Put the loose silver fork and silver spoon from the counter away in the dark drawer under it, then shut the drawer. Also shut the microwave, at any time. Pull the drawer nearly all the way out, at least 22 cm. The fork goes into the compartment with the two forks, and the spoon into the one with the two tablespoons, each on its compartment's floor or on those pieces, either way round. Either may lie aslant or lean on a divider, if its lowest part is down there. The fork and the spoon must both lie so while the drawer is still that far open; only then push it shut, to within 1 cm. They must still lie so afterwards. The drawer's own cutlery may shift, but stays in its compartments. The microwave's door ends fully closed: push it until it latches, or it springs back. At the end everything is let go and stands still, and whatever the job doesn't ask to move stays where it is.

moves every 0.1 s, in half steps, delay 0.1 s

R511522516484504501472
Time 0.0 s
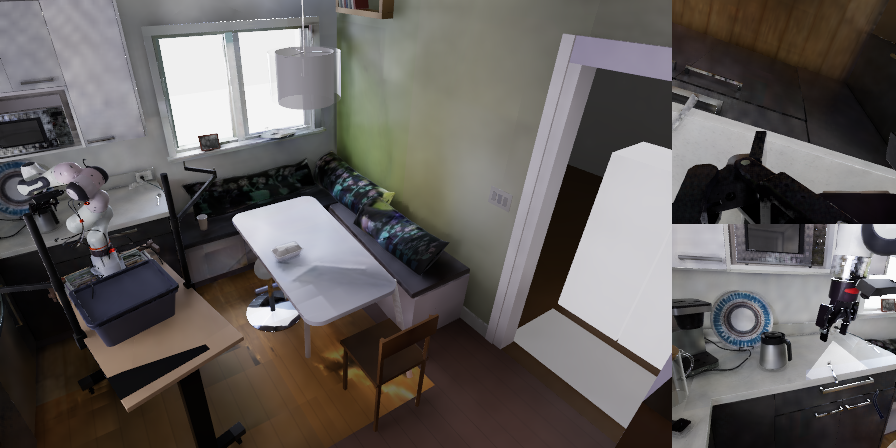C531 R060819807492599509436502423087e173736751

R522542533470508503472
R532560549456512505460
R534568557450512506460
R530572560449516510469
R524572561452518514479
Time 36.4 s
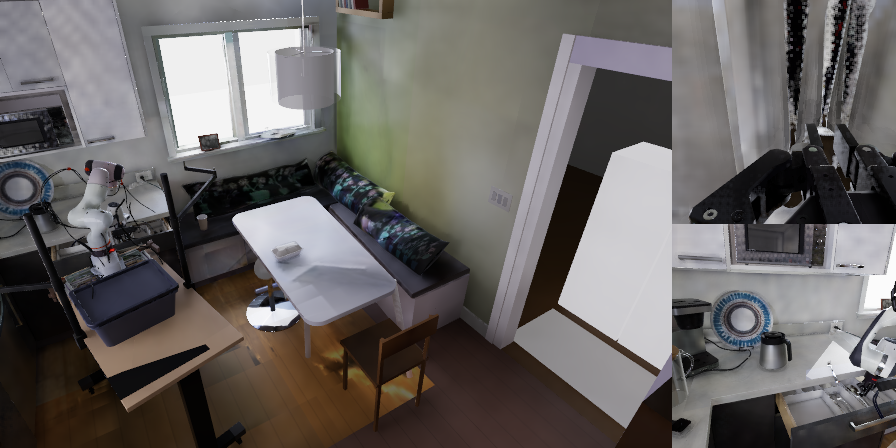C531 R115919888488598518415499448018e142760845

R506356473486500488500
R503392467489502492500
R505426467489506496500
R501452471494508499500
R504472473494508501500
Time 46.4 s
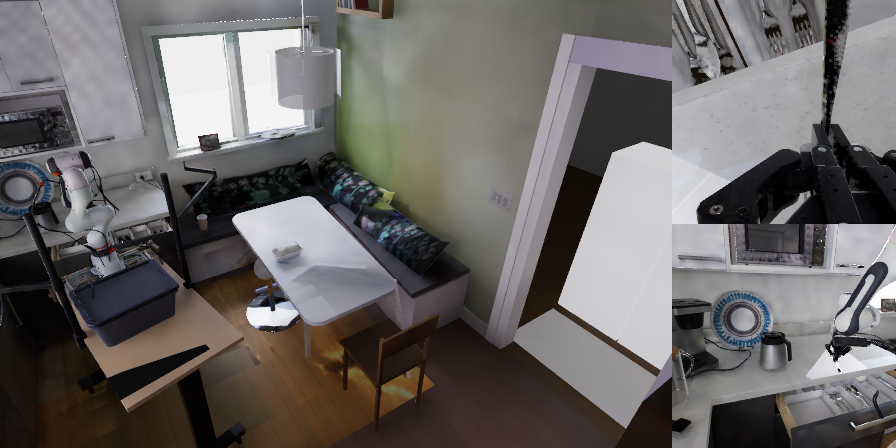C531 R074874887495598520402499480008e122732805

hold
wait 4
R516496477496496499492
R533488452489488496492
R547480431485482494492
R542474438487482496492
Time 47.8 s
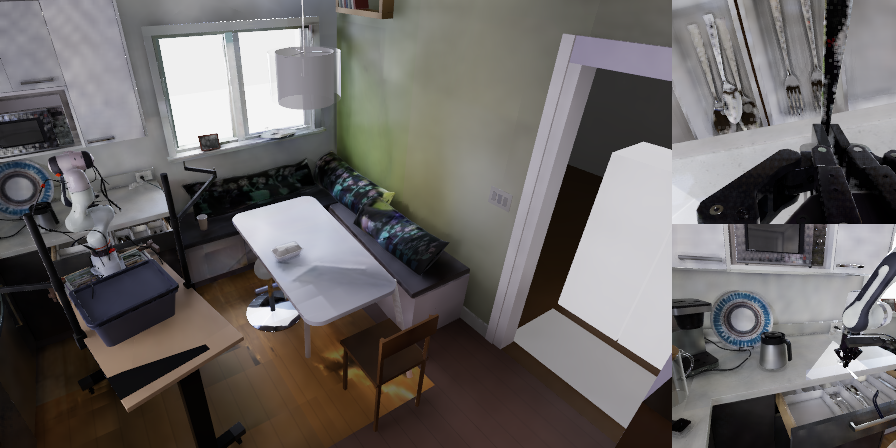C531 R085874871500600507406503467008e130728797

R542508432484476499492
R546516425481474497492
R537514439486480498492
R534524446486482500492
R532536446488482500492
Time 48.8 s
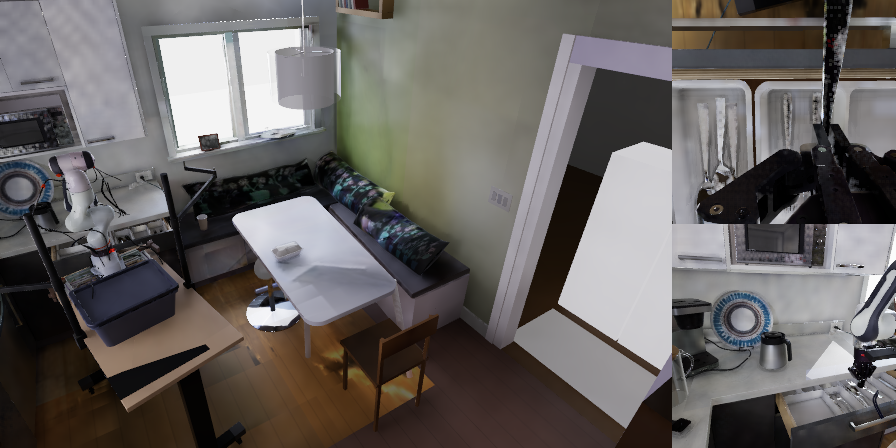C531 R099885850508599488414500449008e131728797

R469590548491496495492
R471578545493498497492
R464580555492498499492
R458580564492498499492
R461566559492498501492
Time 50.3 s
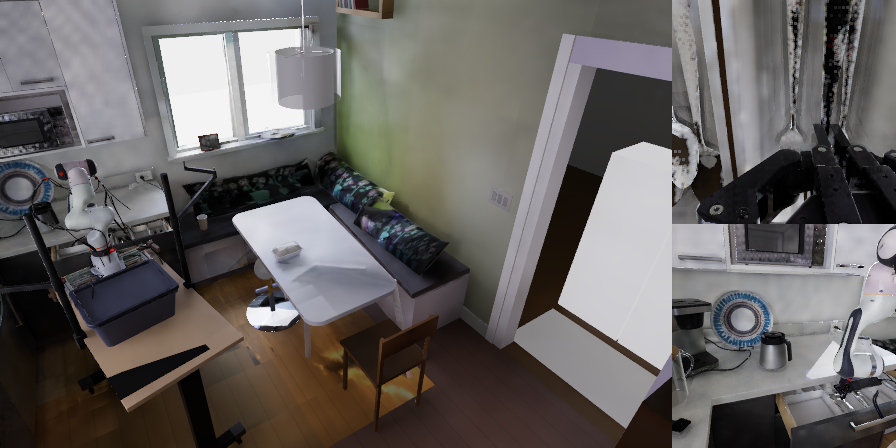C531 R087920870492599513414500448008e110756833

R489544510509498507492
R486526512505498505514
R484514511505498505511
R487508510505498505510
R491508508
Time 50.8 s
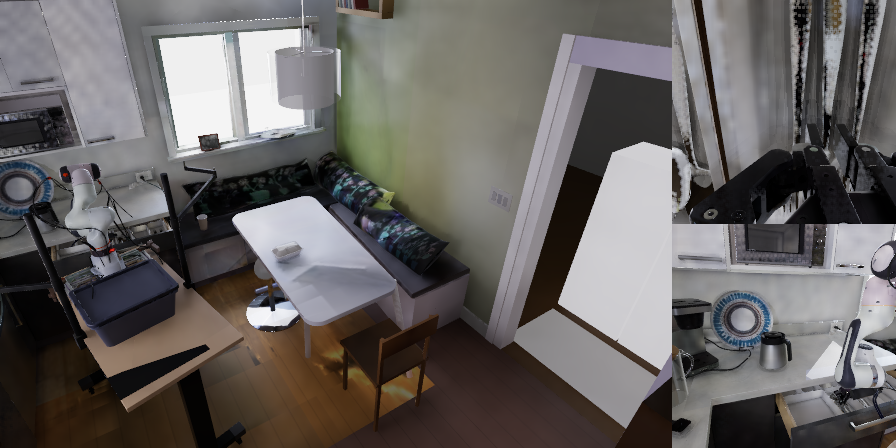C531 R087925870490598517414500449018e110763839

R493510505
R493510505
R495510505
R497508505
R498506502
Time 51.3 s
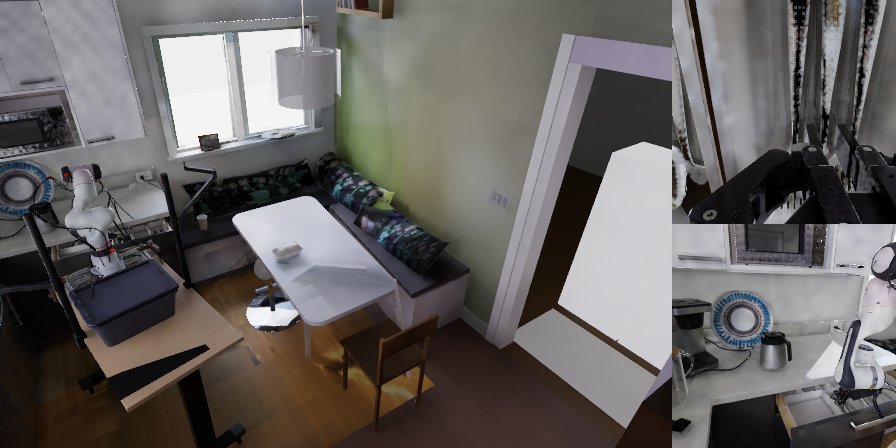C531 R086926871489598518414499448018e111765841

hold
hold
R500472498
R501446496
R507404493495500497500
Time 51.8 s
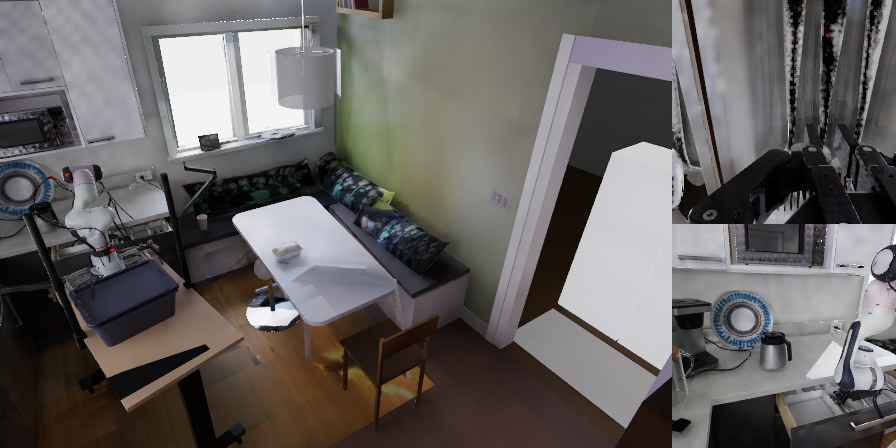C531 R086927871488598518415499448018e111764840

R512366486489500494500
R518338477482500489500
R518362475486500490500
R519354468486502488500
R518398465489502492500
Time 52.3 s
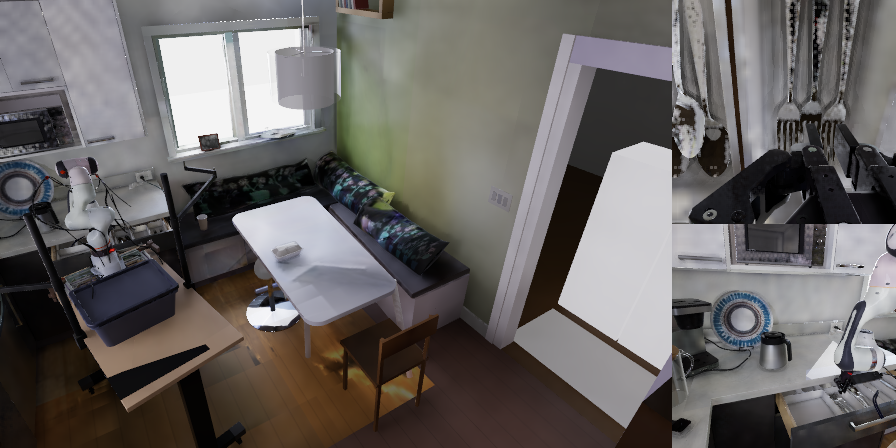C531 R085909873490599513415499447018e114749829

R517432467491504493500
R513462469493504497500
R516480475495506497500
R515488479495506497500
R511488482496506499500
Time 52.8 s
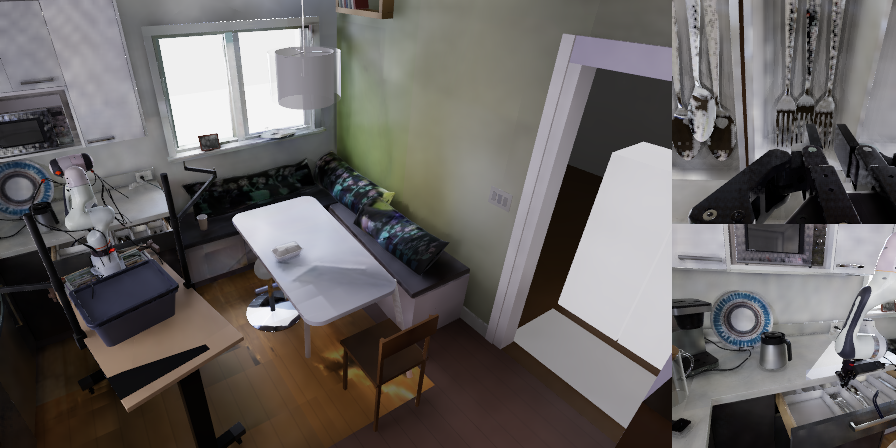C531 R087900871493599510416500446018e116740817

R504486485496506501500
R500486490
R499488494
R497494496
hold
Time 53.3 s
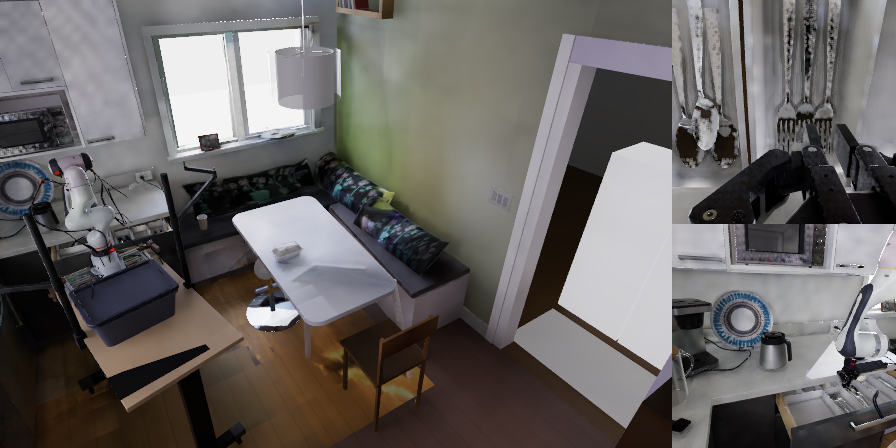C531 R088898869494599509415499448018e117739815

hold
R500504502
R498504502
R498504502
R498504502
R498504502
R498504502
R498504502
R516500477493500493500
R532496450484500488500
R540490437480498487500
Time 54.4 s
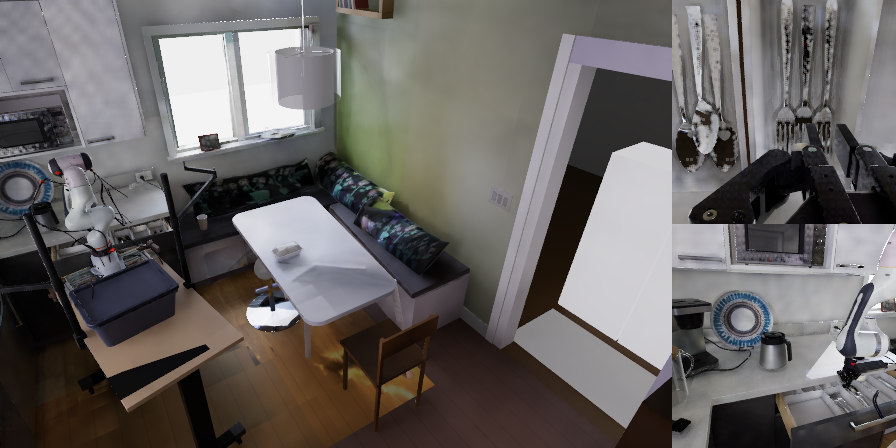C531 R089899867495600506414499448018e117738814

R546480425477498486500
R554472420477498484500
R554468422477498486500
R556468420477500486500
R555470418477500486500
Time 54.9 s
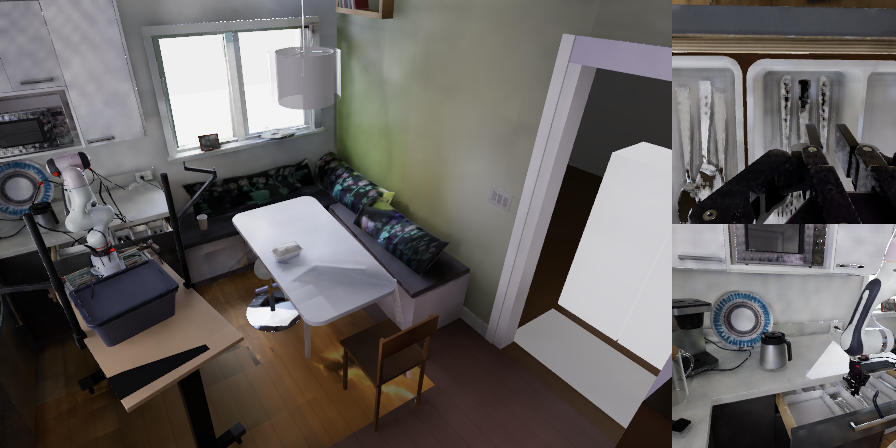C531 R097898854505599490415499448018e118735809

R554474422477498486500
R554478422482498487500
R554480420484498488500
R552484424486498490500
R552488422486498490500
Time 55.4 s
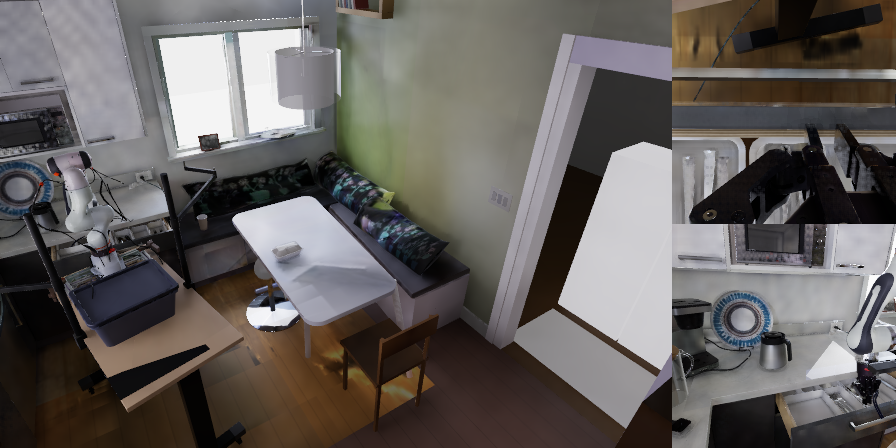C531 R106896839514596475414499448018e123732804

R554492420488500490500
R550494425490500491500
R541520441493498493500
R531546454495498497500
R522556472
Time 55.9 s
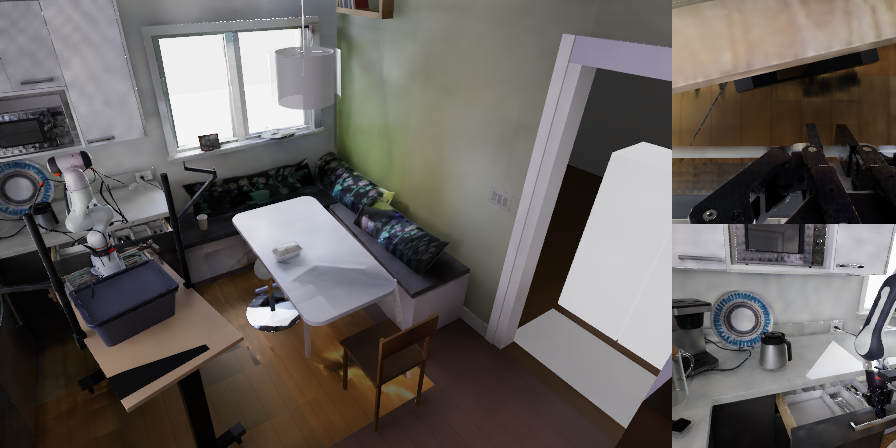C531 R115897825519592467414499449018e124731803

R511580490
R503596506
R500580514
R486562541504494501500
R472542565509494507500
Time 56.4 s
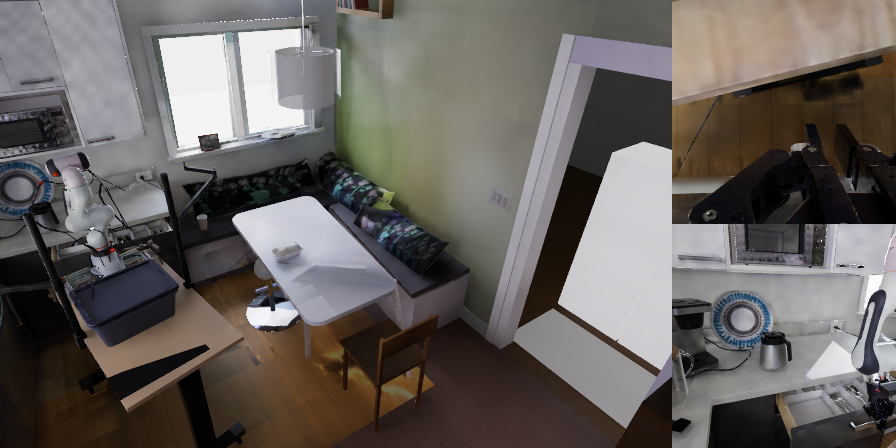C531 R116908822519592467414500450018e115737811

R455524584518496513500
R449514594525496518500
R446510600530496519500
R441508609534496521500
R438508614536496522500
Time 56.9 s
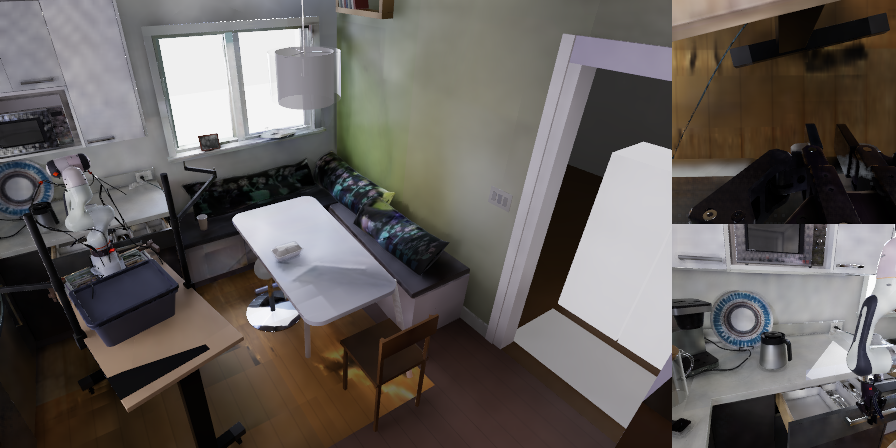C531 R110911832514596476414500450018e112741816

R443508607534496521500
R443506607534496521500
R441506609532496519500
R439506611532496519500
R438506614529496517500
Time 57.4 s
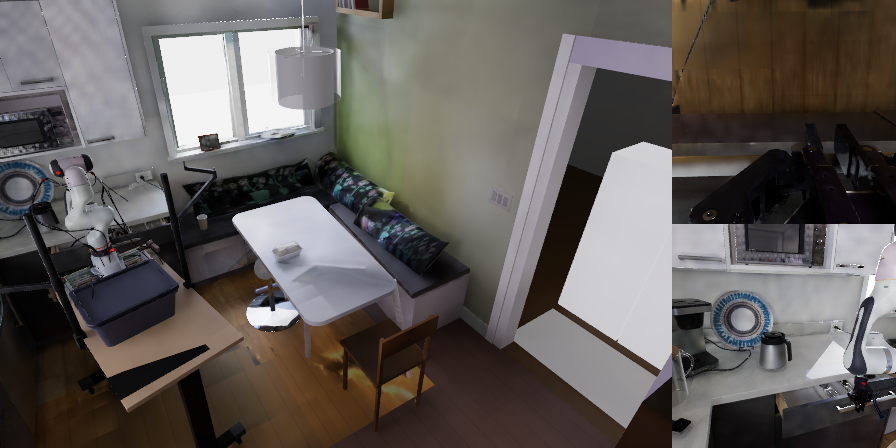C531 R101911847502600495414499450018e114743821

R436504618531496517500
R438504614529494517500
R451504593525494514500
R455504584522494513500
R462504575520494511500
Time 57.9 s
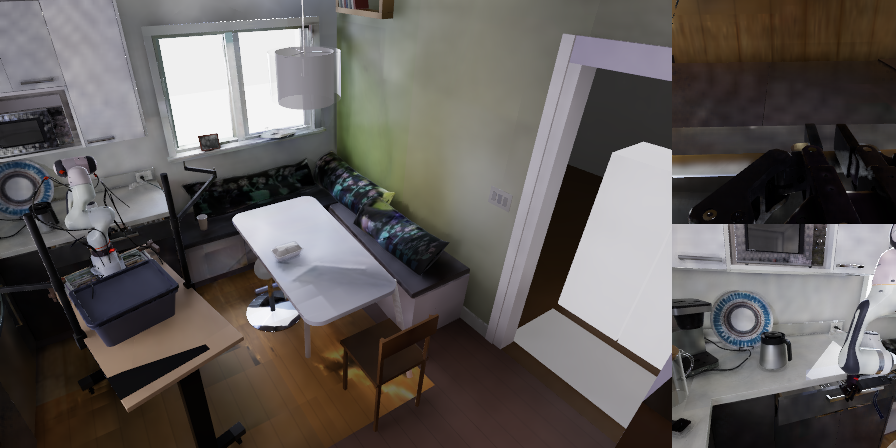C531 R092912861494600508413499450018e114747827

R464504567518494509500
R470502562515494508500
R473502557513494508500
R474502551513494506500
R478502548513494506500
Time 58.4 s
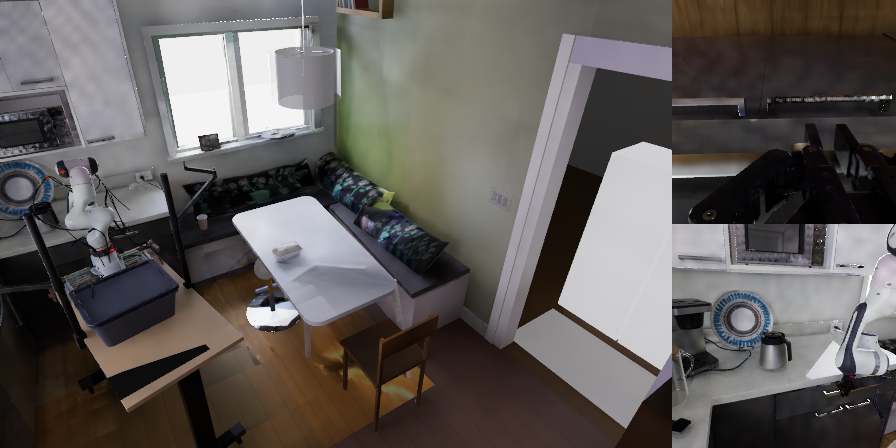C531 R087912869490598515413499450018e114750830

R477502546513494506500
R479500544513494506500
R479500544513494506500
R482500539511494506500
R484500535509494505500
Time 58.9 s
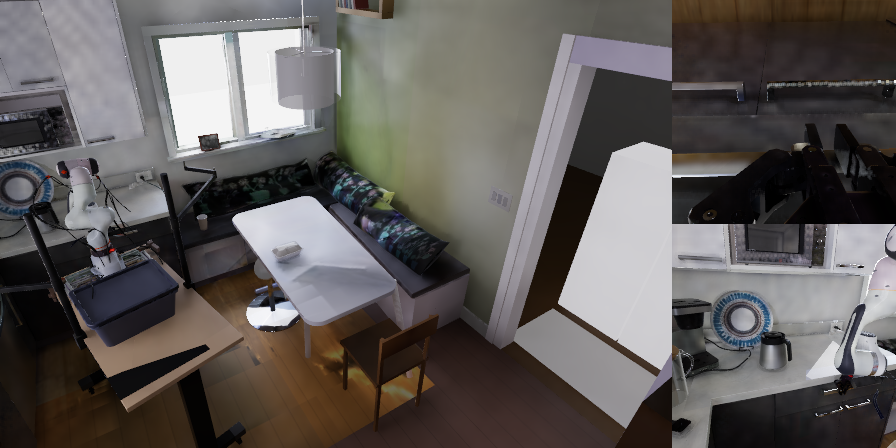C531 R085912873488598519413499450018e114752832

R487500531507494505500
R488500528507494503500
R490500526507494503500
R490500526507494503500
R490500524507496503500
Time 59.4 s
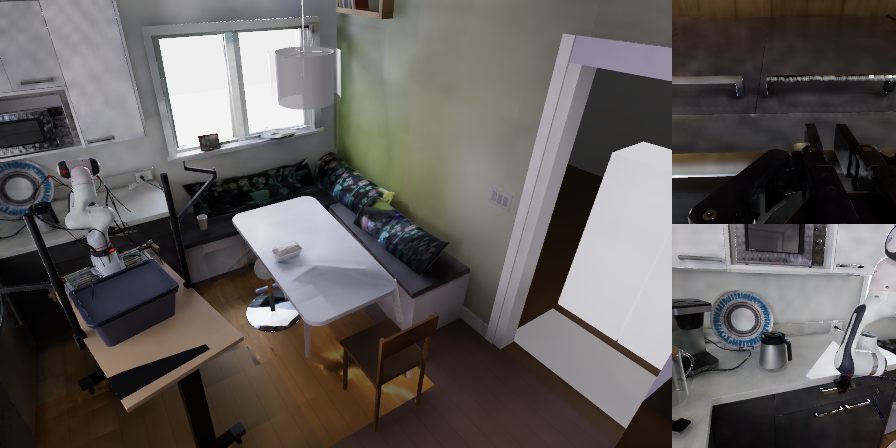C531 R085912874487597520414499449018e115752833

R493500519506496501500
R496498513
R494496511
R494494511
R494494511
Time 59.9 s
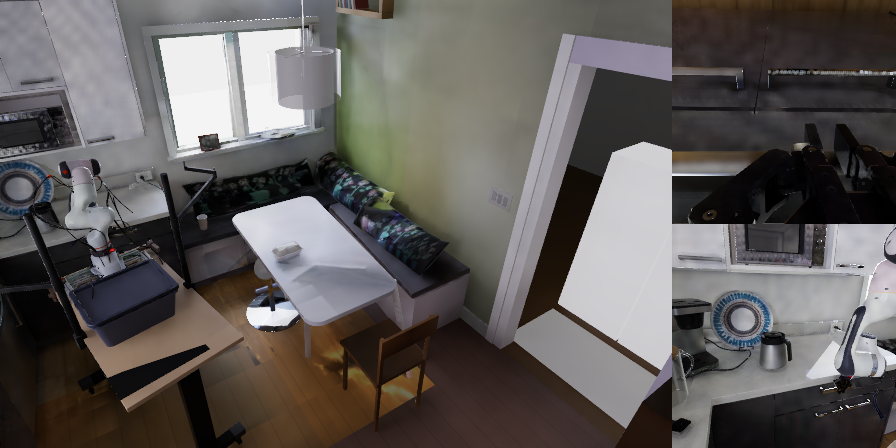C531 R084913875486597521415499447018e115753833

R494494511
R494494511
R494494511
R494494511
R494494511
R494494511
R509464482
R525434455
R519390458505502503500
R514350461505502503500
R508328464503502504500
R511324456498502500500
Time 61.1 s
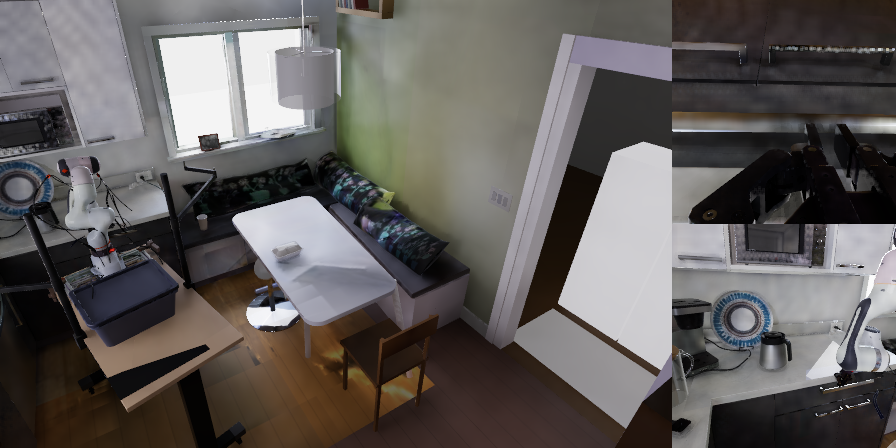C531 R083901877483595527415500447018e119746826

R509324456498504500500
R504324463500506500500
R498334462500506502500
R501346457498506500500
R501358459502506502500
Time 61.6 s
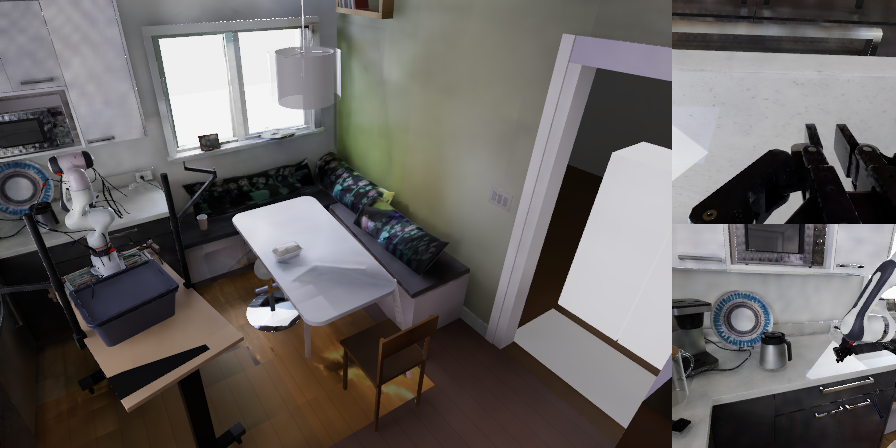C531 R077868881479592532416500445018e129729798

R494364463507506505500
R485370468509506507500
R479376471508506509500
R474378478508506509500
R469382483508506511500
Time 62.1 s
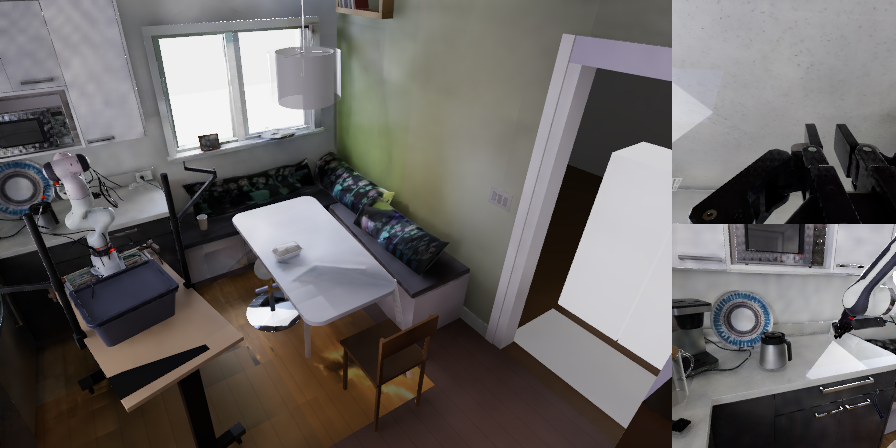C531 R071839884473586543416501445018e137725774

R465384487508506511500
R464388488508506509500
R464390490506506509500
R464390494506506509500
R468392501508506509500
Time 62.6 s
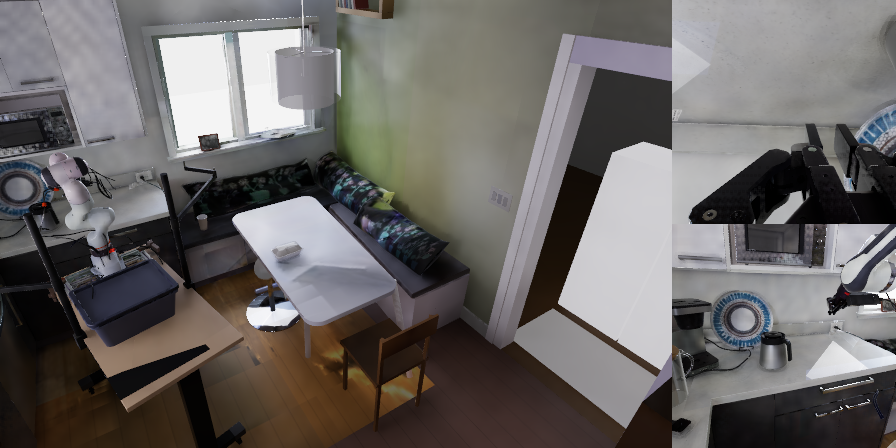C531 R061811889466577554416501445018e141727764

R466394506508506509500
R463400510508506509500
R460402515508506509500
R457406521508506509500
R454410528508506509500
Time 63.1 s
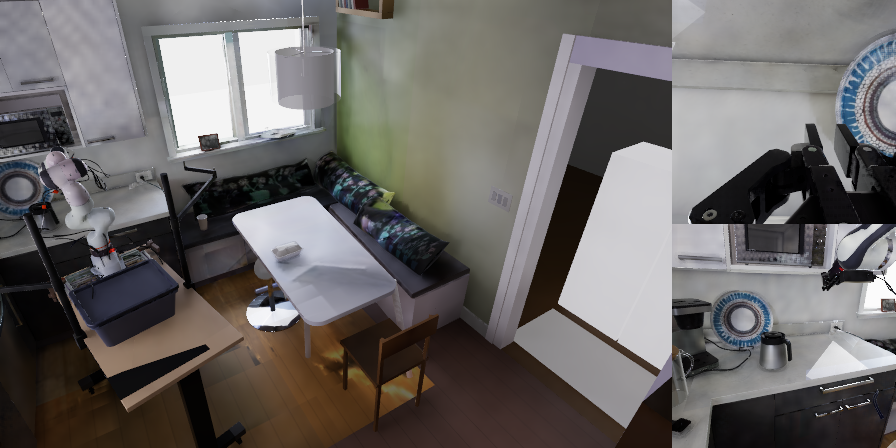C531 R051783895459565564416501445018e140727761

R448420539503506508500
R441428550499506506500
R434438566497506505500
R430446577497504505500
R425450585497504507500
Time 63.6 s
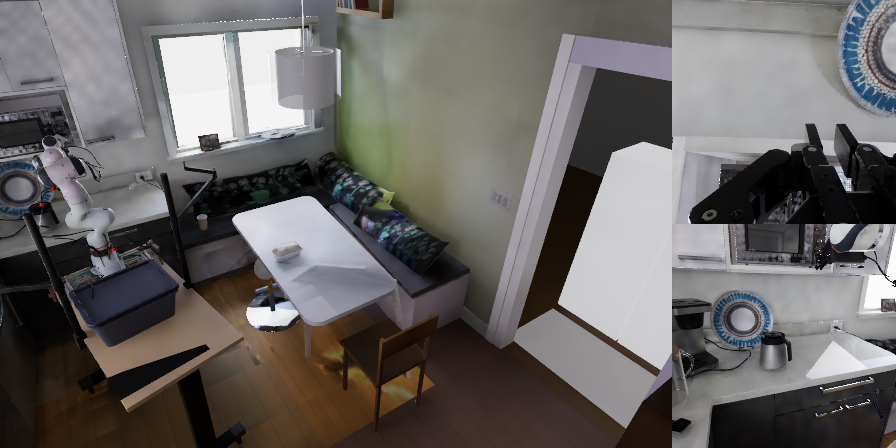C531 R040760904456555571416503446018e135727766

R422454590497504507500
R433470582495504507500
R445484570495504507500
R463506547493504505500
R473514533493504505500
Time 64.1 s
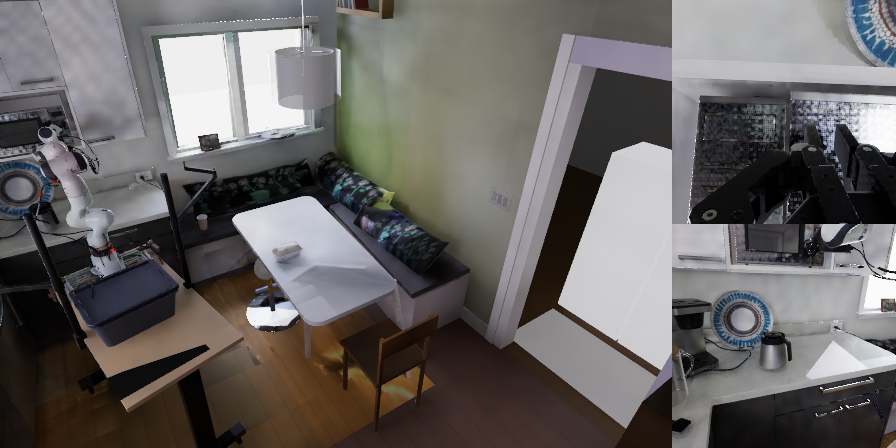C531 R029747919454548575416503447018e130726782

R475516522495504505500
R479516518495502505500
R480518515494502503500
R482522513494502503500
R484524511494504503500
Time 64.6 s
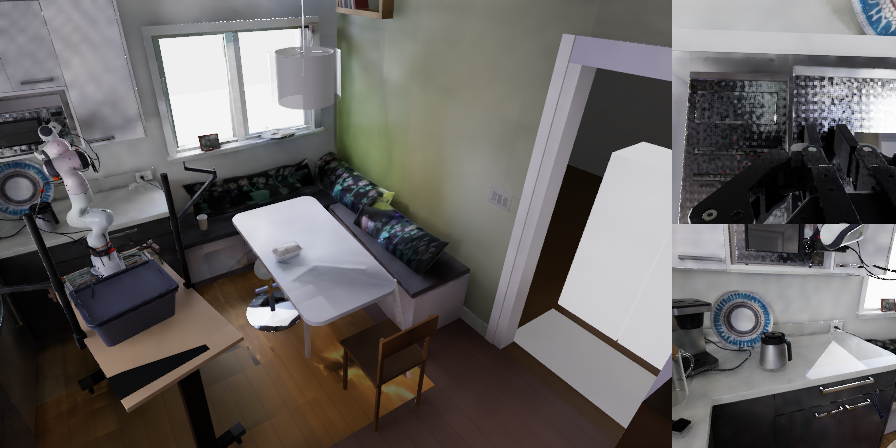C531 R026744924453545576415502447018e129727789

R484522511497502505500
R482520513497502505500
R480520513497500505500
R480520515495500507500
R480520515495500507500
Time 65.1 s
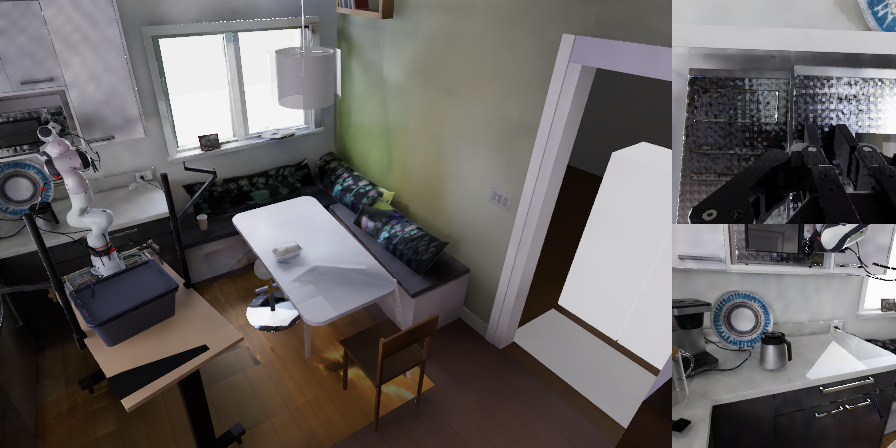C531 R025744926454544577415503448018e129727791

R480520515497500507500
R480520513495500505500
R480520513495500505500
R483520509493500505500
R485522507492500503500
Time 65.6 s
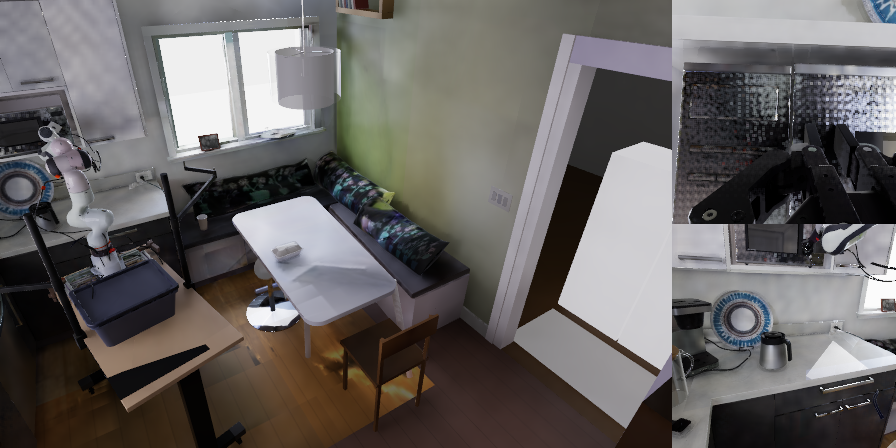C531 R024743928453542578415503447018e129728794

R488524502492502503500
R488526502492502503500
R488526502492502503500
R488526502490502504500
R488526502490500504500
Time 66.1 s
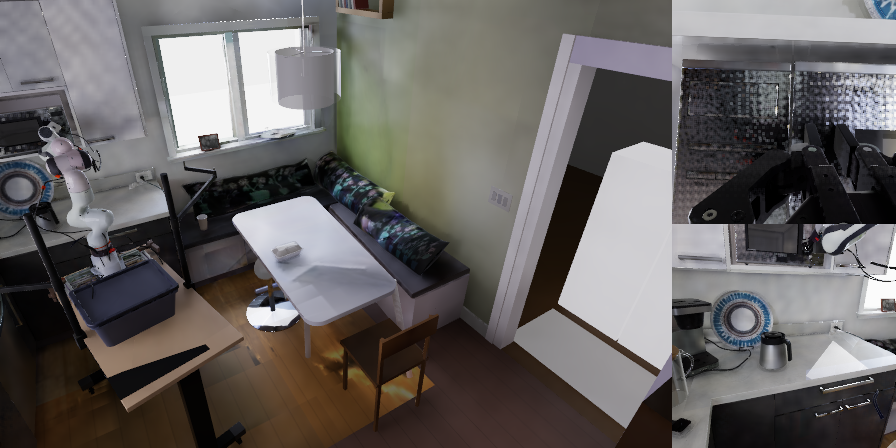C531 R024743928453541578415503447018e129728794

R488526502490500504500
R488526502490500504500
R488526502490500504500
R488526502490500504500
R488526502490500504500
R488526502490500504500
R502518477490500504540
R515512457490500504540
R522512448492500501540
R530516436493502497540
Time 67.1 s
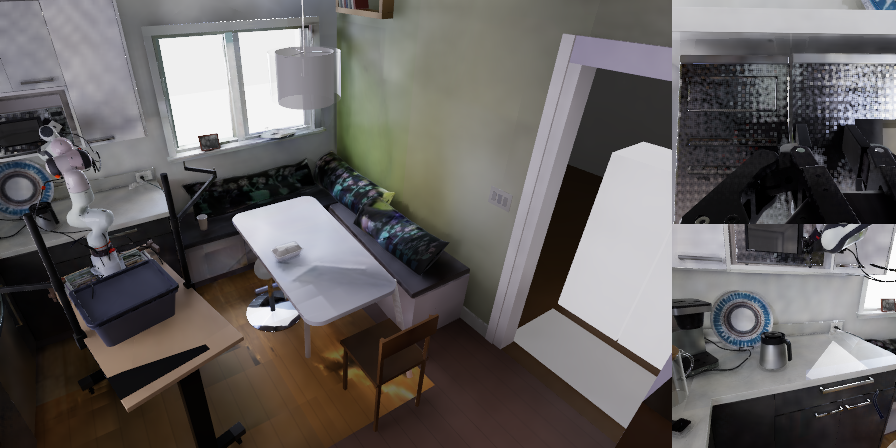C531 R024741927451540577415499447036e129728793

R534522434493504495540
R538526437493504493538
R539528443493504493529
R538532449491504493519
R535536456491504493510
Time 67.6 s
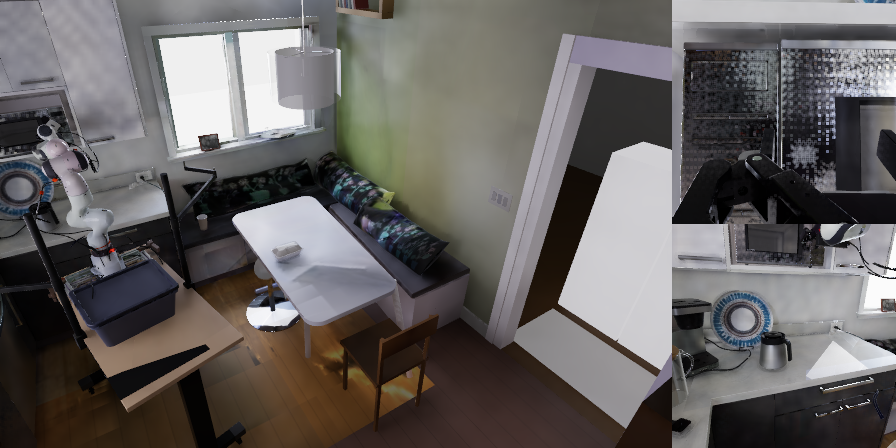C531 R026737921450539577416499446077e129726785

R532540460491504493500
R530540461491504493500
R528540461489504494500
R526540463489502494500
R525542467489502494500
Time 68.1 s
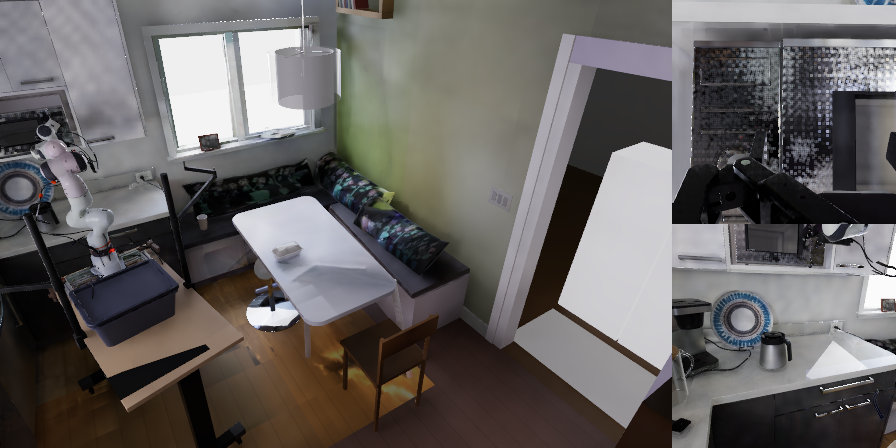C531 R029734917451538578415500447087e130726779

R522546472489502494500
R520548474489504494500
R516548477489504494500
R516548477489504494500
R516546477489504494500
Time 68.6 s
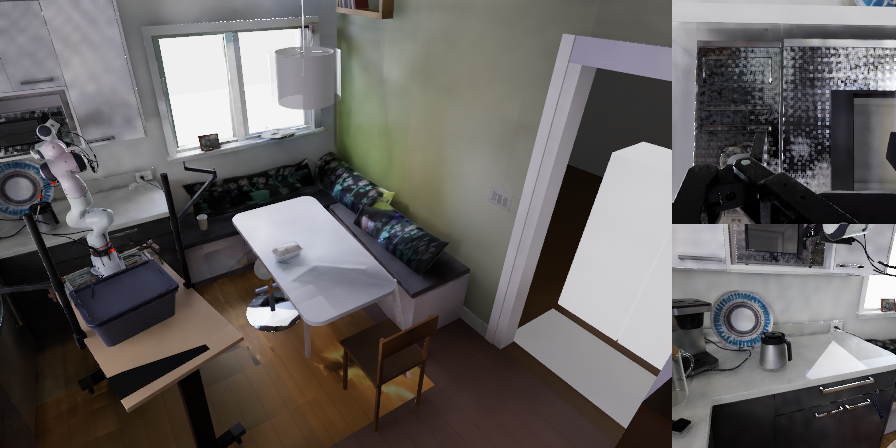C531 R030735916451539578415500447087e131726778

R515540479489502496500
R512526484491502497500
R509512490
R504504497
hold
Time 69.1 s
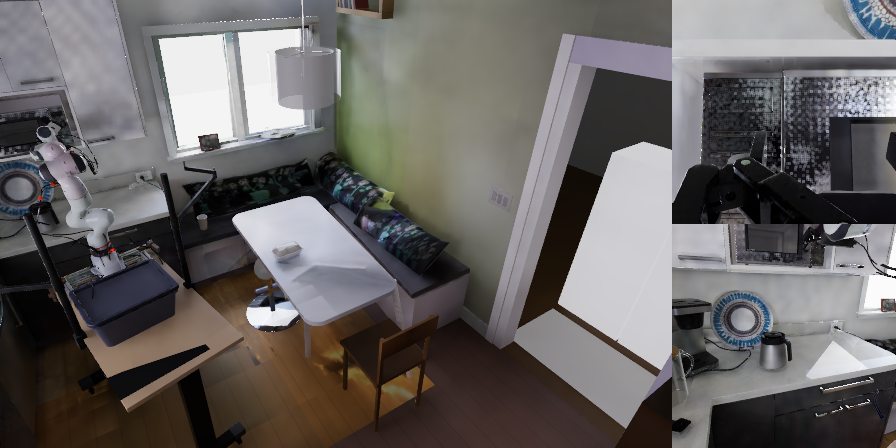C531 R032740913453544577415499448087e132726775

R497500505
R497500505
R495500505
R495500505
R494500503
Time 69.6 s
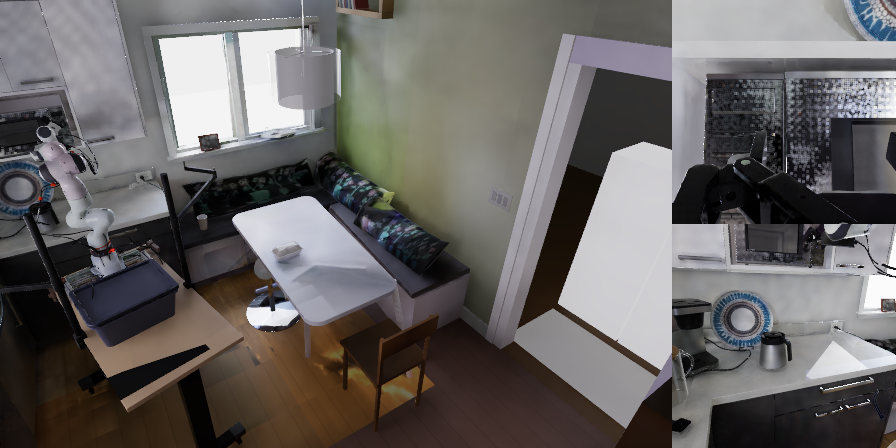C531 R032740912453544577415499448087e132726774

R494500503
R494500503
R495500505
R497498505
R497496505
R496494503
R496494503
R496496501
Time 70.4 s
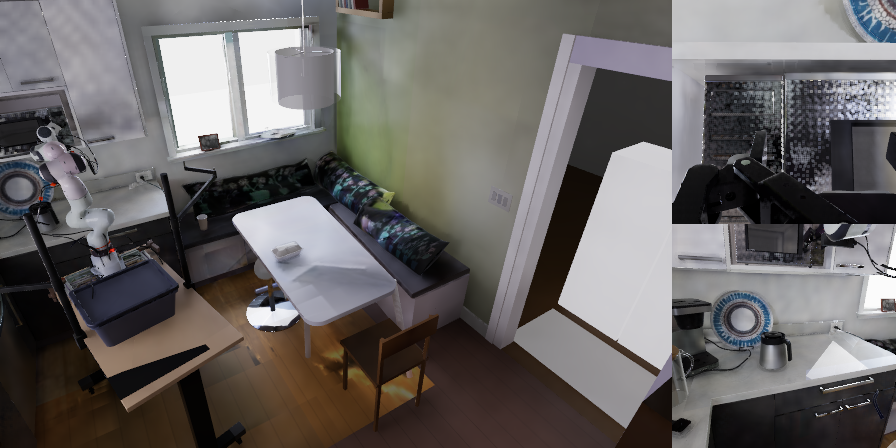C531 R032740913453544576415499448087e132726775

hold
hold
hold
hold
hold
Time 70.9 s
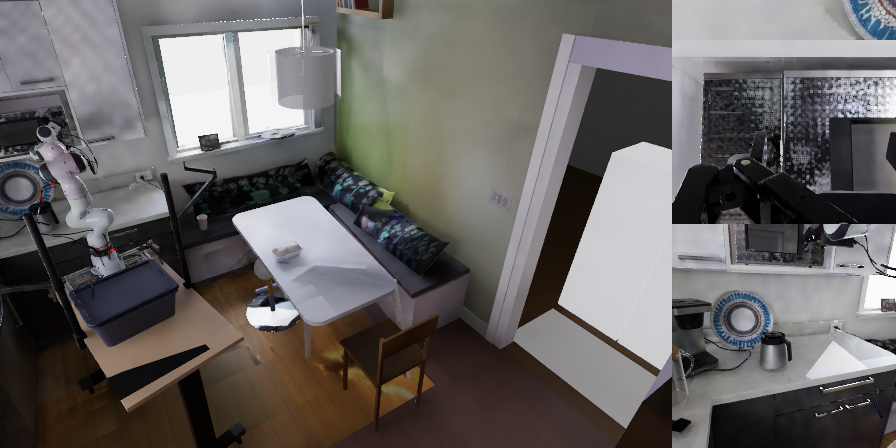C531 R031740913453544576415499448087e132726775

hold
hold
hold
hold
hold
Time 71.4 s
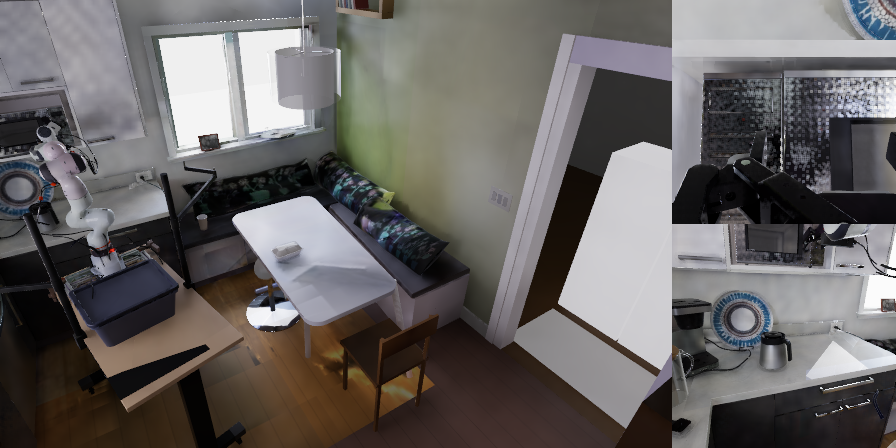C531 R031740913453544576415499448087e132726775

hold
hold
hold
hold
hold
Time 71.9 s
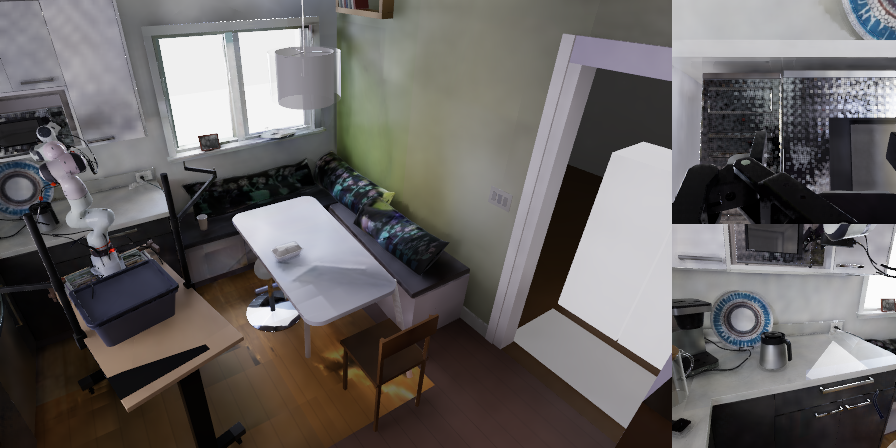C531 R031740913453544576415499448087e132726775

done
